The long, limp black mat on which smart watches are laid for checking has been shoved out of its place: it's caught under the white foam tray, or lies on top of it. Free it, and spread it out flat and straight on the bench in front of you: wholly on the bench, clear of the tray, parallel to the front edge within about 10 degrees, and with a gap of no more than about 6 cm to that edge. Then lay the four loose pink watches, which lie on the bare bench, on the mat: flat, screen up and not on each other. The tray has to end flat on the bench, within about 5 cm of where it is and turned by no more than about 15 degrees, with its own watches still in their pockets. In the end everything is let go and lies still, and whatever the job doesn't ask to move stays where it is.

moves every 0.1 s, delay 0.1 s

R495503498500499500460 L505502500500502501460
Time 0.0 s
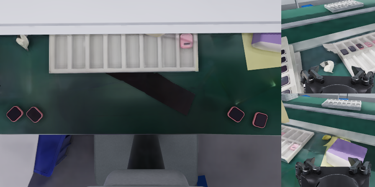C593 R607691252467558575591501540090e576672127 L385691252531558575592501461090e412669127

R489505497499498499460 L510505501499504501460
R486507496498497499460e506483481 L514507501498505501463e487487491
R488505497499497499476e511479478 L511505500499504501482e485484489
R489509493497497499487 L511507499498505502493
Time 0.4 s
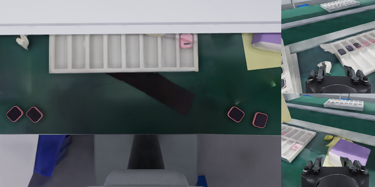C593 R603693252465558573590500543041e577669123 L389692253534559573590502457044e410667126

R487508494498497499495 L512507500498505502500
R486507495499497499500e508481484 L514507501499505502500
R485507495498497499500e510477481 L514507500499505502500e490489495
R485510492497496498500 L514507500499506502500e486487496
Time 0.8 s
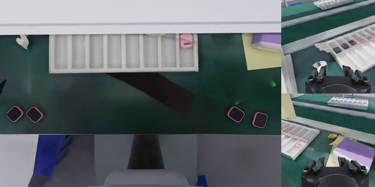C593 R599695250464559572589499545037e579664119 L393694253537561570587503451043e407664125

R485508495498496498500 L514507500498506502500
R487507496498497499500e506486490 L512506500498504501500
R487506496e507484489 L512506501499504501500
R486507494498497499500 L512507501499505502500
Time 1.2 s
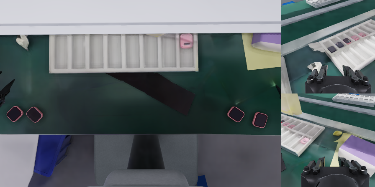C593 R594697249462562569587499549037e581659115 L398697253540563566584504445043e403661124

R485507494498496499500 L513507501499506502500e489492501
R486507496499496499500 L514506501499506502500e488492501
R485507496499497499500 L514507500498505501500
R485507495498497499500 L514507500499505501500
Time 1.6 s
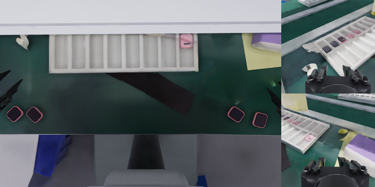C593 R589700247460564566585498553037e582656112 L403699254543565562579505439043e400659125

R485506495498497499500e504489494 L513506501499505502500
R491504497e505489494 L509503502499503501500
R490505496499497499500 L509503502500503501500
R488506496499497499500 L511505501500505502500
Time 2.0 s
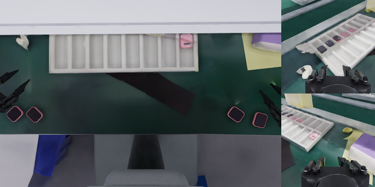C593 R584702245459565564583498555037e582653111 L408701254546567559576505435043e397658126

R485507495499497499500 L513506502499506502500
R485507495499497499500 L513505502499505502500
R485507495498497499500 L514506502499505502500
R486506496498497499500e505492496 L514506502499505501500
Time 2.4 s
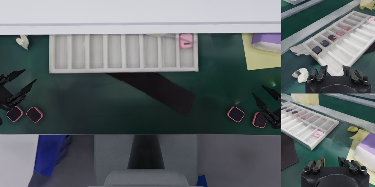C593 R579705243457567561581498559037e583651110 L413704254548569554570506429043e394658128

R485506496499497499500e506491496 L513505502499505501500
R490505496 L508504501499503501500
R490505496499498500500 L509504501499504501500
R488506496499497499500 L511505501499505502500
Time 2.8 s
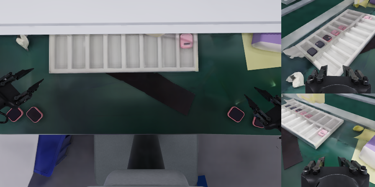C593 R575707242456568559579498561037e584649109 L417706255550571550566506425043e392657131

R485506496498497499500 L513506502499505502500
R485506496498497499500 L513506502499505502500
R485506496499497499500 L513506502499505502500
R485506495499497499500 L513506501499505501500
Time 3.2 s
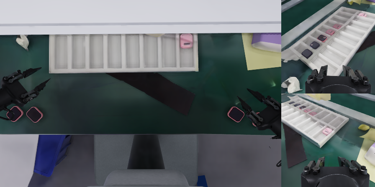C593 R570709241455570556577498564037e584649109 L422708255551573546561507421043e389657134

R485506495499496499500 L514506501499505501500
R490504497 L508504501500503501500e492496506
R491504497499498499500 L508504502500503501500e491495507
R489505496499498499500 L511506500499505502500
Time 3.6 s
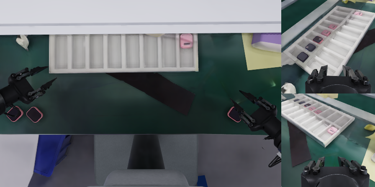C593 R566712239455571553574497567037e585648108 L426710256553574542556507417043e386656137

R485506495499497499500 L513506501499506502500
R485507495498497499500e506496500 L513506502499505502500
R485506495498497499500e507496501 L513506501499505502500
R485506495499496499500 L513506501499505501500
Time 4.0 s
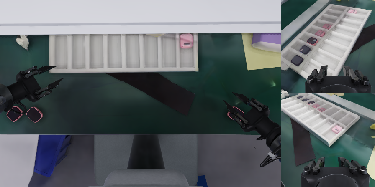C593 R560714238454573550572497570037e586647108 L432713256554576536549507413043e383655142

R485506495499496499500 L512506502499505501500
R490504497 L507505501499503501500
R490503497499498500500 L508504501499503502500
R489505497499498499500 L510506501499504502500
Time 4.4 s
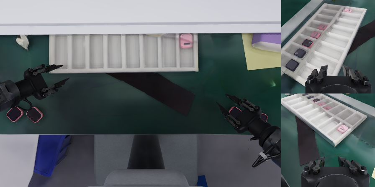C593 R556716236453574548569497572037e587647109 L435714257554577533545506411043e381655145

R486506496499497499500 L513506501499505501500
R485506496499497499500 L513506501499505501500
R485506497499497499500 L512506501499506502500
R485505497499496499500 L512506501498506502500
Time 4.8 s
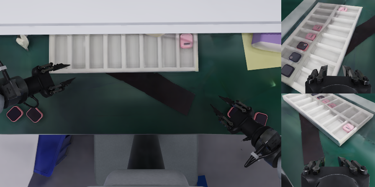C593 R551719234453576544566498575037e588647109 L441717257555579528538506408043e379656151

R485504497499496499500 L512507501498505502500
R490502499 L508505501499503501500
R490503499500498500500 L508504500499503501500
R489505498499498499500 L510505501499504502500
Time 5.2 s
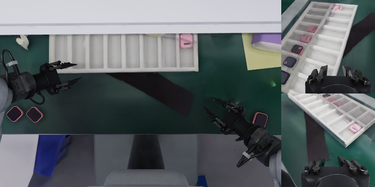C593 R547721233452577542563498577037e590647110 L445719258555580523532505406043e378657157

R486506497499497499500 L513506501499505502500
R485504497499497499500 L513507501499505501500
R485505497499497499500e498507503 L512507501499505501500
R485504497499496499500e497508503 L513506501499505502500
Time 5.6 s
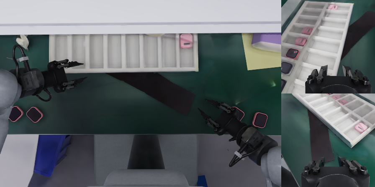C593 R543723231452579539561498579037e590648111 L449721258554582519527504404043e378659161

R484504498499497500500 L513506501499505502500
R489502500 L509504501499504501500
R490503499500498500500 L508504501499504501500
R489504498500498499500 L510505501499504501500
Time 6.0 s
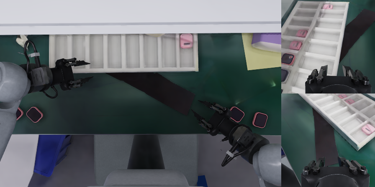C593 R538725230451580536558499582037e590651113 L453723259553583514520504402043e379661168

R487505497499497499500 L513506501499505501500
R486504497499497499500 L512506501499504501500
R488504498e492509502 L510505501499504501500
R489503498500498500500e489509501 L509505500499504501500e499499514
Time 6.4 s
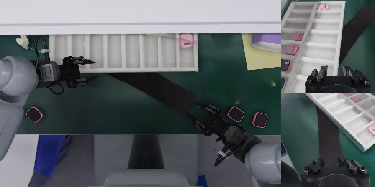C593 R533728228452581533555498584037e590652114 L458725259553584509514502401043e380662173

R489502499499498501500 L508504501499503501500e498498514
R491502499 L506504501499503501500
R493503499500498499500e492507501 L506503501500503501500
R494503499e489507500 L506503501
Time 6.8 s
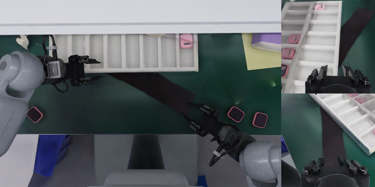C593 R530729227451582531552499585037e588654115 L461726259552585507509502400043e381663177

R493501500 L506503500499502501500
R494502500499499500500 L505503500e498497510
R494502499 L504502501500502500500e497496510
R495502500e488507500 L502503500500502501500
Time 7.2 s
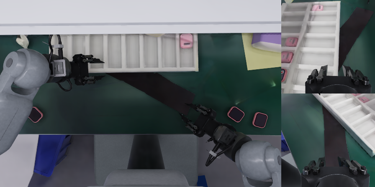C593 R528730227451582530552500586037e585656115 L463727259552585505507501400043e381663179

R495502499e485507498 L504502501
R494501501500500500500 L505502501499502501500
R495502500 L504503500
R494502499500498500500 L504503501500502500500e498497508
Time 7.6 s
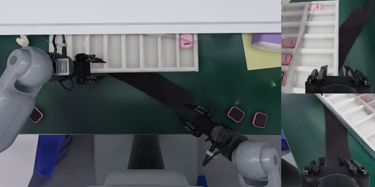C593 R526731226451583529551499586037e582658115 L465728260551586503505501400043e381663182

R495502499e491506501 L504503500e497496509
R495502499e489506500 L503502501500502501500
R495502500499500500500 L504502500
R496502500 L504502501499502501500
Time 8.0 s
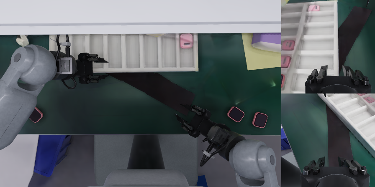C593 R525731226451583528549500587037e580659115 L466729260551586502503501400043e381662184

R497501501 L502502500
Re495502499
Re495502499
hold
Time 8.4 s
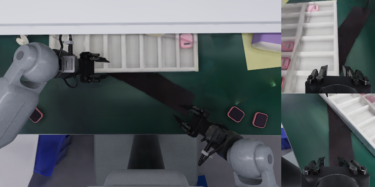C593 R524732225451583527549500587037e580660115 L467729260550587500501500400043e381663186

hold
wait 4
R496503502 L502503499
R491507504 L504507499
R488508504 L505509499
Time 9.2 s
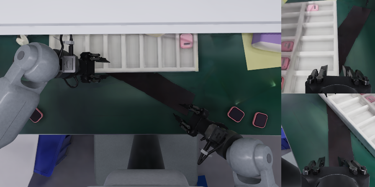C593 R523733226452583527549500587037e578661116 L467730260550587500501500400043e382663186

R492504502 L503506499
R493505502e489506502 L502506498500499500500
R493507502500499500500e488507502 L503508498
R491507502 L504509497
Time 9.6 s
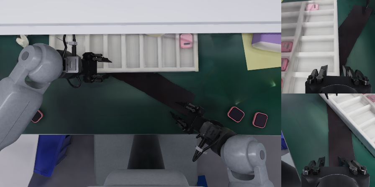C593 R521735227452583527549499587037e576663117 L468732260550587501501500400043e383664186

R493505502 L503507498
R495506501 L503507499
R496507501 L504507499
R497507500 L504507499
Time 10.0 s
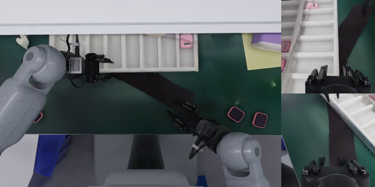C593 R519738228452583527548500588037e574665118 L470735260550587501502500400043e384665186

R497506500 L503506499
R498506500 L502506499
R498505500 L503506499
R498505500 L503506499
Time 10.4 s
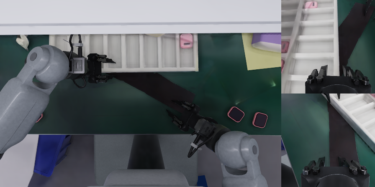C593 R518740228452583527548500588037e574666118 L471737260550587501502500400043e385666186

R498505500 L503505499
R498504500 L502505499
R498502499500500501463 L501503499500500500464
R498502499500500501464 L500502499500500500464
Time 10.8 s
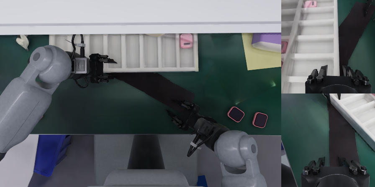C593 R518742229451583527548499588031e573666119 L472739260550587501502500400037e386667186

R499502497499500500475 L500501499500499500475
R499501498499500500492 L500501500500499500493
R499501498500500500492 L499501500500500500493
R499501498500500500492 L499500500500500500493
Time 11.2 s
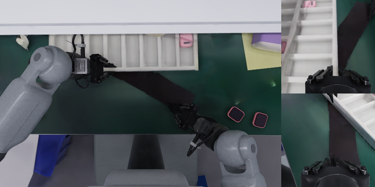C593 R518742229451583527548500588009e573666119 L472739259550587501502500400014e386667186

R499500499 L500498500
R499499499 L500496500498500500490
L499495500
R500498499 L500494502498500500490
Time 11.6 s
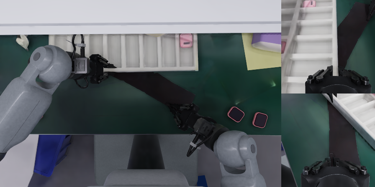C593 R518742229451583527549500587009e573666118 L472738259550587499502498400014e386667187

R500498500 L500493502
R500498500 L500493503498500500490
R500498501 L501496502
R500498501 L501498502
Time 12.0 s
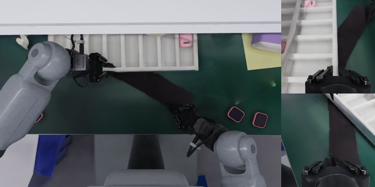C593 R518742228451583527549500587009e573666118 L472736259550587497502495400014e386667188

R500498501 Le496496502
R500498501 Le496496502
hold
hold
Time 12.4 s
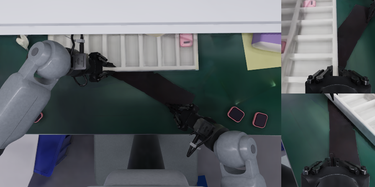C593 R518741228451583527549500587009e573666118 L472736259550587497502495400014e386666189

hold
R504500496500496500492
R507500493500492500492
R513501490500490499492
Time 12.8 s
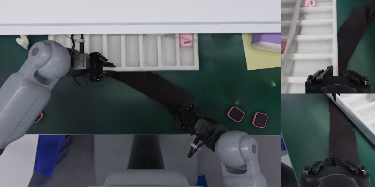C593 R518741227450583525545500589009e575665119 L472736259550587497502495400014e386666189

R515502489500489499492
R516502488500489499492
R517502487500489499492
R517502487499489499492
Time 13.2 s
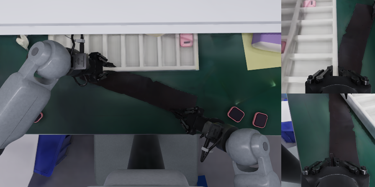C593 R522741223446582518530500595009e584663121 L472736259550587497502495400014e386666189

R517503487499489499492
R517502488500489499492
R516502489500490499492
R512502492500494499492e523489507
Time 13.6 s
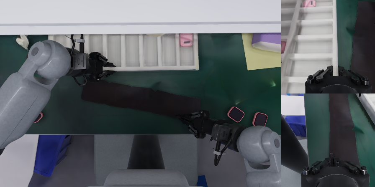C593 R528741217444583507513500599009e593660124 L472736259550587497502495400014e386666189

R510502493500494500492e524489508
R509502491499493500492
R509502493499494499492
R507501496500495499492
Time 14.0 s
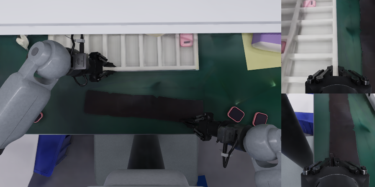C593 R531741214444583503506500600009e599657126 L472736260550587497502495400014e386666189

R504500499e516492508
R504500500500498500492e517491508
R505501496500496500492
R505502495500496500492
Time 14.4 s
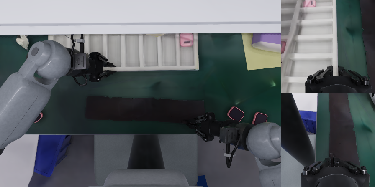C593 R532741213444583500500500600009e604654129 L472736260550587497502495400014e386666189

R505502496500497499492
R504501497
R502500498e509495505
Re508496505
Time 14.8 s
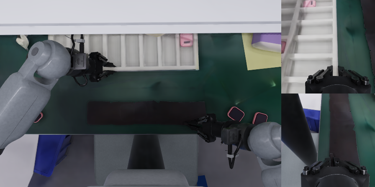C593 R534741212444583499498500600009e606653129 L472736260550587497502495400014e386666189

hold
hold
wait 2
R500501500 L500503500502500500490
L500507500503500500490
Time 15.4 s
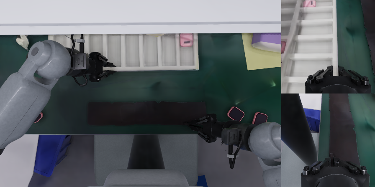C593 R534741212445583499497500600009e608652130 L472736260550587497502496400014e385666189

R500502500 L499509497503500500490
R500502500 L499509497
R501502501500499500518e504499504 L499506498501500500523
R501501501500499500518e504499504 L499503499501499500523
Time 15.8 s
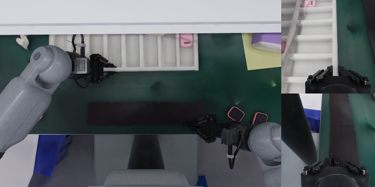C593 R533742212444583498497500600010e608652130 L472739260550587501501500400017e385666187

R502501502500500500515 L499502499500499500519
R502501502500500500505 L499502497499500500505
R502501502 L498502498
R502501502 L498502498
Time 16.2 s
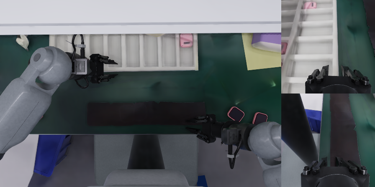C593 R533742211444583498496500600025e609652131 L472739260550586502502501400036e385666186

R502501502 L499502499
R503495501500500500535 L499496498
R504489500500500500535 L498490499
R504485500500500500525 L498486500
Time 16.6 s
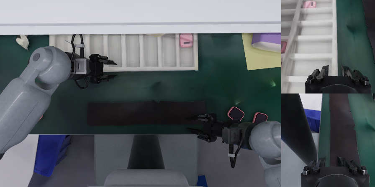C593 R534741212444583498497500600044e609652131 L472738259550586501502500400036e385666186

R501488498500500500507 L499488501
R501488498e510488501 L499488502
R501485497e512486502 L499486501
R504484497 L498485502
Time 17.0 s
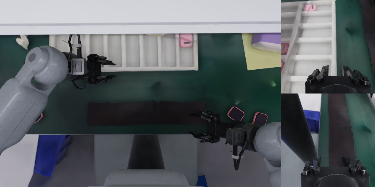C593 R536735213444583499498500600059e611648131 L471733259550586501502500400036e383664186

R503484497 L499485502
R501488497 L499488502
R499494497e506493502 L500493502
R499498497e506494503 L500498501
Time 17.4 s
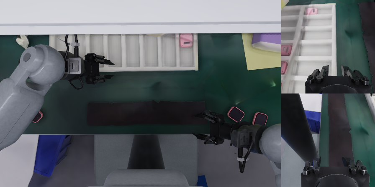C593 R537731213444583499498499600059e614645131 L471729259550586501502500400036e382663187

R499498496
R498498496
R497498497
R498499499
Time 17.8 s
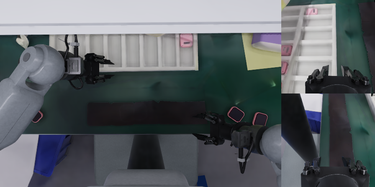C593 R537731212444583499497500600059e615644131 L471729259550586501502500400036e382663187

hold
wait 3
R503500500500501500506 L495500498500498500537
R506500501500502500506 L489500495500497501537
R508500501500503500505 L486501491500496501527
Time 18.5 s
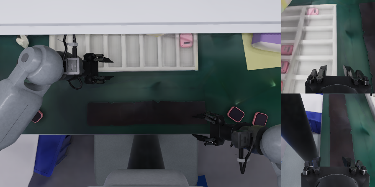C593 R538731212444583499498500600063e615643131 L468729259550587502504500400065e381662185

R506501501 L492501493500497500508
R507502501500503500500 L492502493499498500500
R508501501500504500500 L490501493499497500500
R510501501500504500500e500493494 L487502492500496500500
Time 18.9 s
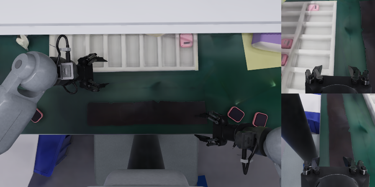C593 R540731212444583501501500600065e614642129 L464728256550587504508500400073e378659180

R509501501500504501500e500493495 L487502491500496500500
R510502501500503500500 L487502491499496500500
R511502501500503500500 L487501492500496500500
R509502501500503500500 L489502492500497501500
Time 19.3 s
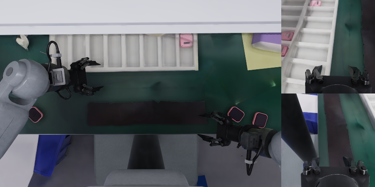C593 R542731213443582503505500600065e614640127 L460729254550587507514500401073e375657175

R509502501500504500500 L489502491499497501500e498497485
R509501501500504500500 L488501492499497500500e498497484
R510501501500504500500 L487501491500496500500
R509502501500504500500 L487502491500496500500
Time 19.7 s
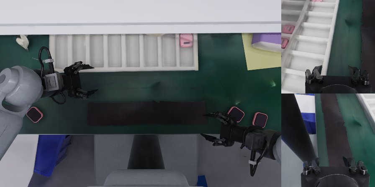C593 R545731213443582505509500600065e612639125 L455729251549587509518500402073e374654170

R509502501500504500500 L488502490499496500500
R510501501500503500500 L487502492499496500500
R510501502501503500500 L487501492500497500500
R508502501500503500500 L490501493500498501500
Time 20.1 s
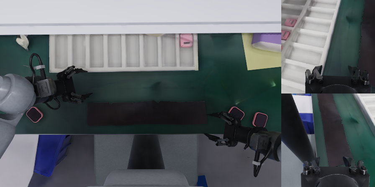C593 R548731214443582508513500599065e611638123 L450729248548587512524500403073e372650164

R508502500500504500500 L490502492500497501500
R509501501500504500500 L489501492500496500500
R509501501500504500500 L487502491499496500500
R510501501500503500500 L487502492499497500500
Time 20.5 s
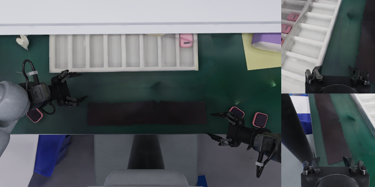C593 R551731214443582511518500598065e609638120 L445729245547587514529500404073e370646159

R510501501500503500500 L486502491500497500500
R510502501500504500500 L486502491500496501500e500493483
R510502500500504500500 L487501491499496501500e501494484
R508502500500503500500 L491501493499497500500
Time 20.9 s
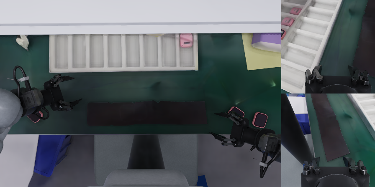C593 R554731214443581513521500598065e608637119 L440729243546587516533500406073e369642154

R508501501500503500500 L490501493500497500500
R509501501500504500500 L489502492500496500500
R510501501500504500500 L488502491499496500500
R510501501500504500500 L487502491499496500500
